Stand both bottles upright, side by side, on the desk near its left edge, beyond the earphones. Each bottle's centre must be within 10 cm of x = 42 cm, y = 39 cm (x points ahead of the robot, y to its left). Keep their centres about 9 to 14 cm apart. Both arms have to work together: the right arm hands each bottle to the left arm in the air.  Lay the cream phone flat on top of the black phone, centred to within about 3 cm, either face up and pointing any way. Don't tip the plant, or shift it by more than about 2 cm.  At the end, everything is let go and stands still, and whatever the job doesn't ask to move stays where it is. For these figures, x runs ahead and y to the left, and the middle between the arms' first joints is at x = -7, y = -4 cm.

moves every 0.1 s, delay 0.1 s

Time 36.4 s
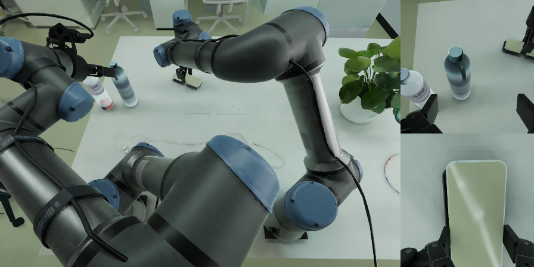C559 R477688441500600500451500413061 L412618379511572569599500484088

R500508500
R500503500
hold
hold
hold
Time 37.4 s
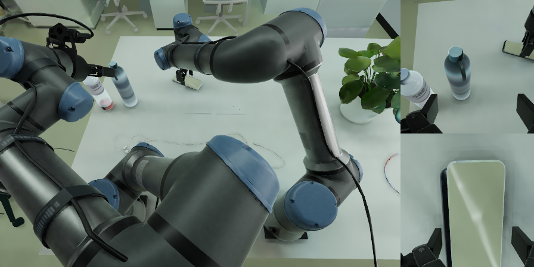C559 R477689441500600500451500413080 L412618379511572569599500484088

R500489500
R500474500
R501463500
R505455498
R509455496
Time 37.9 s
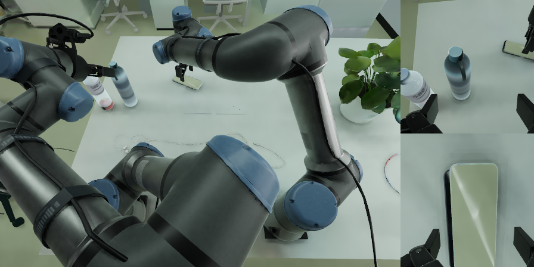C559 R478679440500600499451499413082 L412618379511572569599500484088

R516455492
R520457489
R522462488
R520467489
R515476493
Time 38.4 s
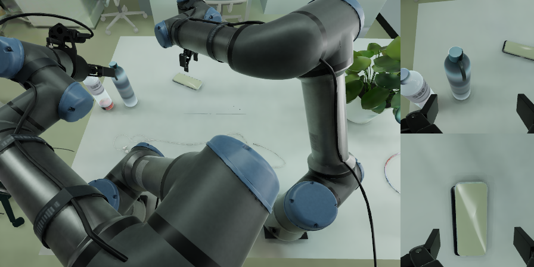C559 R486661436500600500451500413082 L412618379511572569599500484088

R510484495
R505493498
R503496499
R501498500
R501498500
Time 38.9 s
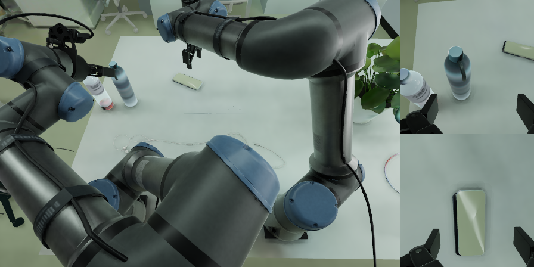C559 R488657434500600500451500413082 L412618379511572569599500484088

R501498500
R501498500
hold
hold
hold
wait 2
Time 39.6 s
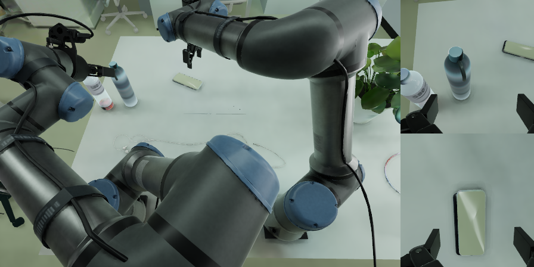C559 R488657434500600500451500413082 L412618379511572569599500484088

hold
hold
hold
hold
hold
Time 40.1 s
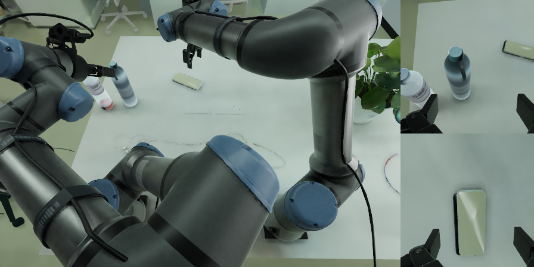C559 R488657434500600500451500413082 L412618379511572569599500484088

hold
hold
hold
hold
hold
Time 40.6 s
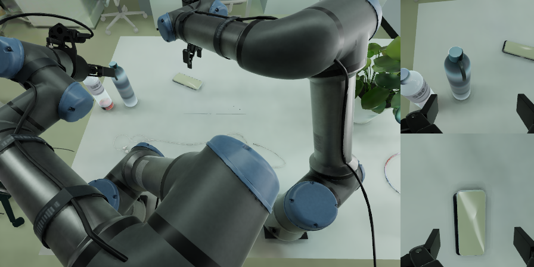C559 R488657434500600500451500413082 L412618379511572569599500484088

done
